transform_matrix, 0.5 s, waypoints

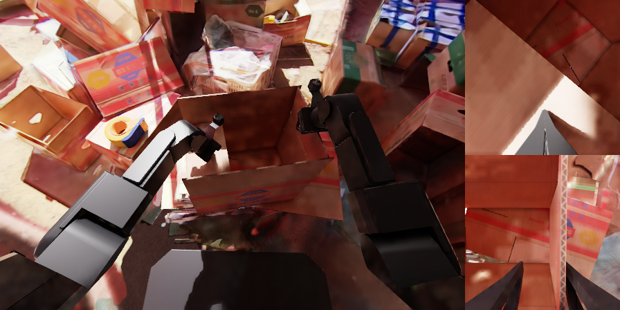R 628 -195 571, 41 11 -91, 20 -98 -3, 44. L 581 98 479, 26 -29 -92, -64 -76 6, 0. Base. Camera 218 24 1073, 51 1 -86, 2 -100 1
right matrix: 0.891 0.198 0.409 0.628 0.165 -0.980 0.114 -0.195 0.423 -0.034 -0.906 0.571; gripper: 0.044
left matrix: 0.719 -0.642 0.264 0.581 -0.574 -0.764 -0.294 0.098 0.391 0.060 -0.919 0.479; gripper: 0.000
base: 0.000 0.000 0.000

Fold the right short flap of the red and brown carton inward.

right matrix: 0.927 0.196 0.320 0.616 0.154 -0.976 0.152 -0.136 0.342 -0.091 -0.935 0.555; gripper: 0.045
left matrix: 0.729 -0.635 0.255 0.580 -0.566 -0.769 -0.297 0.092 0.385 0.072 -0.920 0.476
